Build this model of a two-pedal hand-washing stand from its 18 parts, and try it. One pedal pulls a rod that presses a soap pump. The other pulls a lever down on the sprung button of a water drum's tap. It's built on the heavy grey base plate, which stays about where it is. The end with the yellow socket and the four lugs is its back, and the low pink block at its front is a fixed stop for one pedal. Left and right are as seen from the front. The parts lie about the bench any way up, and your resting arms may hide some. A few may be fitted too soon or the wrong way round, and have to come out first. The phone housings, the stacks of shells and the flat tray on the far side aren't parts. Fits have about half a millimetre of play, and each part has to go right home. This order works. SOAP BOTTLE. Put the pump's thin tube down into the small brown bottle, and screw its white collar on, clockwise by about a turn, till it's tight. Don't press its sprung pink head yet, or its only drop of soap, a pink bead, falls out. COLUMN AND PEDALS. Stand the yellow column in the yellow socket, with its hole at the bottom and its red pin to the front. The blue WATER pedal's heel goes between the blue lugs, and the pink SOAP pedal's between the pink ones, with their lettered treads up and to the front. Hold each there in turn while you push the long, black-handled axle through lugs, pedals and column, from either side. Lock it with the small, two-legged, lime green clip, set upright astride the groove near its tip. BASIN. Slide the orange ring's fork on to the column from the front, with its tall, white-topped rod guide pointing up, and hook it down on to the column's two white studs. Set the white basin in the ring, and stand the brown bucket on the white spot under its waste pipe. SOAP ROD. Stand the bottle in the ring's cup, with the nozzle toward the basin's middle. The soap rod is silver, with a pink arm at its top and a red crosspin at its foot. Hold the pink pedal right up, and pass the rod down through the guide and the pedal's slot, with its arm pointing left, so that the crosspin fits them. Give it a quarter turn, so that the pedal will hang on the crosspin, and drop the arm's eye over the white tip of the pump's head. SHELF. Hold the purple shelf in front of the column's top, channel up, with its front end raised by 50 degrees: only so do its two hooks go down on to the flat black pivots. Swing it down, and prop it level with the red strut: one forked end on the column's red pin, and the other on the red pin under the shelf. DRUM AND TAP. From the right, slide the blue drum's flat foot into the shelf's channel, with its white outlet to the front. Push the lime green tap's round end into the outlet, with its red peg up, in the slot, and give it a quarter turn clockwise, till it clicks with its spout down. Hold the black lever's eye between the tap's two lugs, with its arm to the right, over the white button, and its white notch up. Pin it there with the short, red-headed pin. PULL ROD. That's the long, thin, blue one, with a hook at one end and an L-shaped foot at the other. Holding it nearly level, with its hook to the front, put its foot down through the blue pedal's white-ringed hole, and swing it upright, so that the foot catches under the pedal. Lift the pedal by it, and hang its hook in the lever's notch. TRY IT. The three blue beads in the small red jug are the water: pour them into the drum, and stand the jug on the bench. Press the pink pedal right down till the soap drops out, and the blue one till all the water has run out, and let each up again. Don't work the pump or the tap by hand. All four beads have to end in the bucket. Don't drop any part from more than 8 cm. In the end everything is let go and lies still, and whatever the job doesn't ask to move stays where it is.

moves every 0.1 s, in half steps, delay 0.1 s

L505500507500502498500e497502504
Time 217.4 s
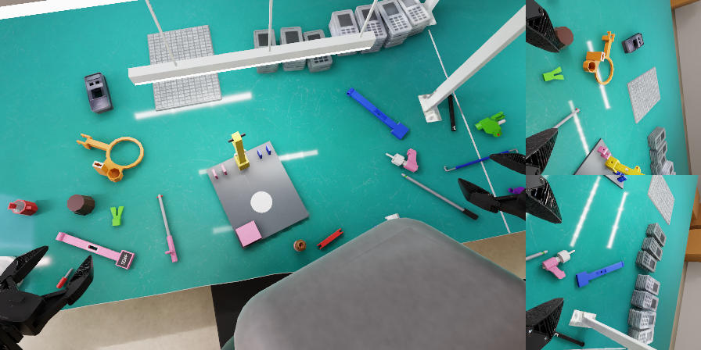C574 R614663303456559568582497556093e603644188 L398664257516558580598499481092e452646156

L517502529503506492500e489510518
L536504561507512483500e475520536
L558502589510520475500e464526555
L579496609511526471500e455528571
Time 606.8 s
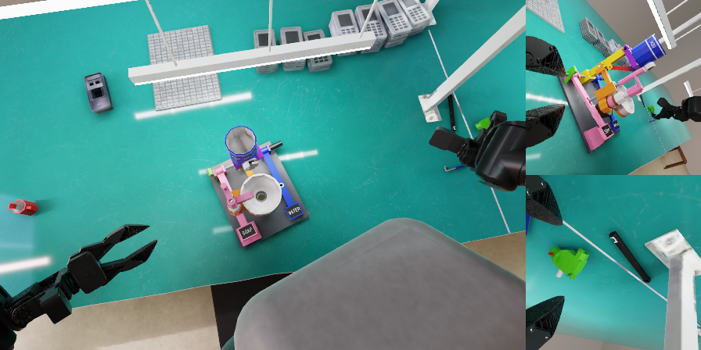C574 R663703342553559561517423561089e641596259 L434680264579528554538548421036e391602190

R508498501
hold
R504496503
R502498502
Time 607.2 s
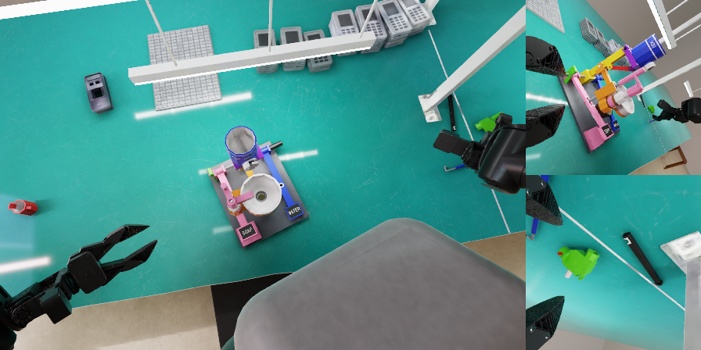C574 R666703341554558561516422561089e641597258 L434680264579528554538548421036e391602190

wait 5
R505504505500500500460
R510510510500500500460
R512514512500500500466
R512516510498500500484
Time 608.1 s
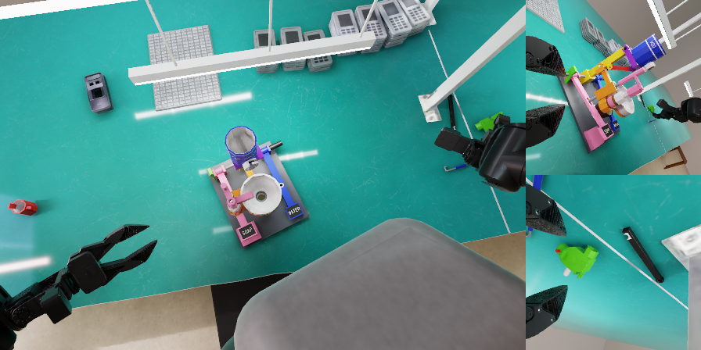C574 R667704343554558561516422560059e641597259 L434680264579528554538548421036e391602190

R512514510
R512514510
R514516513
R516518513
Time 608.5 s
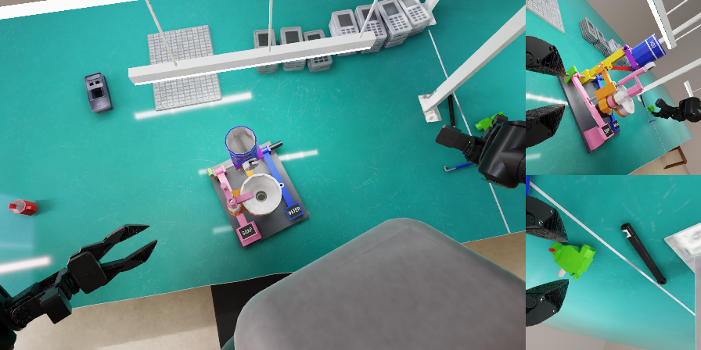C574 R670707346554558561517422560049e639599261 L434680264579528554538548421036e391602190

R516518513
R514518511
R513514508
R511512508
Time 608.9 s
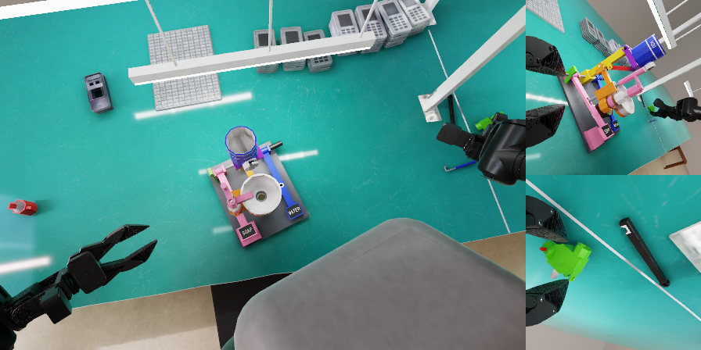C574 R672709349554558561517422560049e637601263 L434680264579528554538548421036e391602190

R506510503500498500460
R500506498500498500460
R501502496500500498461
R503502494498500498461
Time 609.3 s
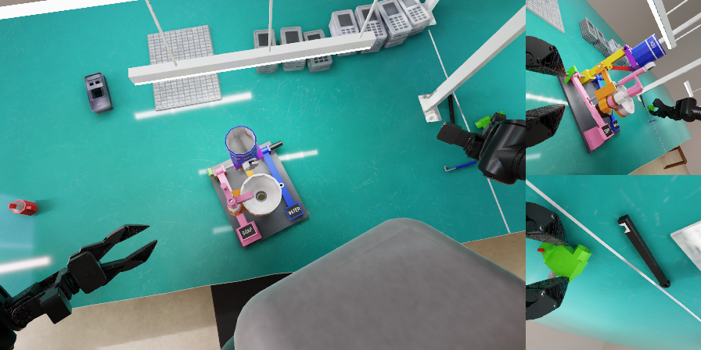C574 R673710350554558561516422560041e636602264 L434680264579528554538548421036e391602190

R501504496498500500461
R500492498
R500478498
R500470500
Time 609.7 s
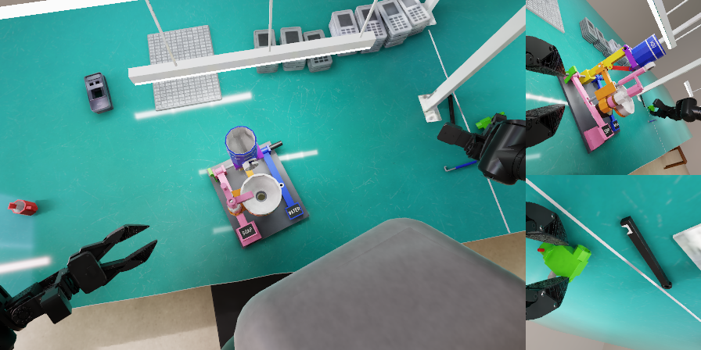C574 R674710350554559561516422561041e637602264 L434680264579528554538548421036e391602190

R500468502
R498468502
R500468502
R497480504
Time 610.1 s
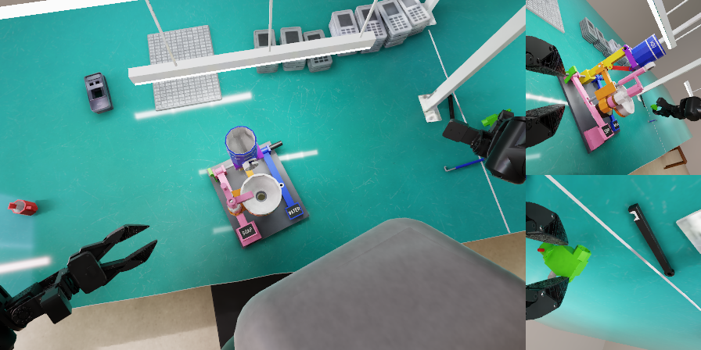C574 R674704349554559560516422561041e639598261 L434680264579528554538548421036e391602190

R499492504
hold
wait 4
R494496501500498502490e503496494
R480492501498496512490e513486484
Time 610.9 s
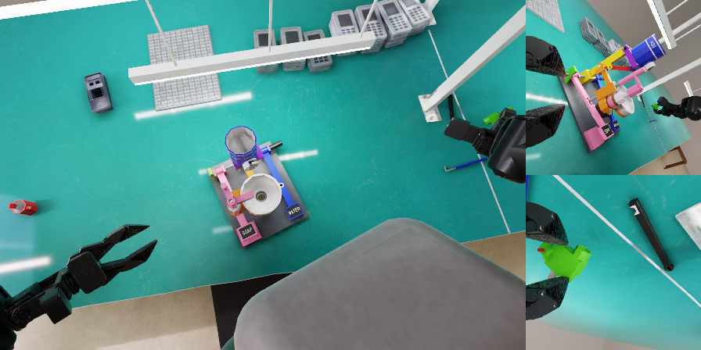C574 R673702350554559561516422561041e640597260 L434680264579528554538548421036e391602190

R458484497496494524490e522474465
R434472495497490532490e529466448
R406462492495486540490e534464433
R383448486494480544490e532468418
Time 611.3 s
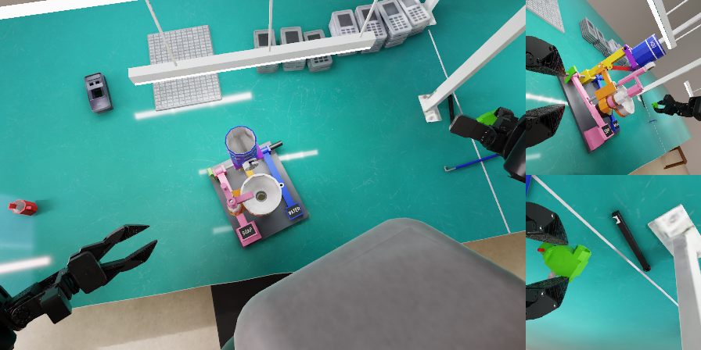C574 R663699348538570561526429565041e645592252 L434680264579528554538548421036e391602190

R366432479496476544490e528474407
R356422467497472540490e523486401
R348416462500468536490e515500403
R357418457501468531490e507508410
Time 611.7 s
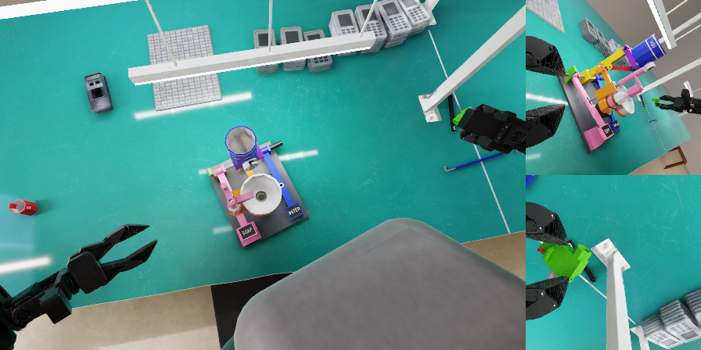C574 R635686342504579561532441574041e650588234 L434680264579528554538548421036e391602190

R382426457500472524490e503512425
R408440466501478516490e498514443
R447460481503486509490e498510465
R475482492503494505490e498504486
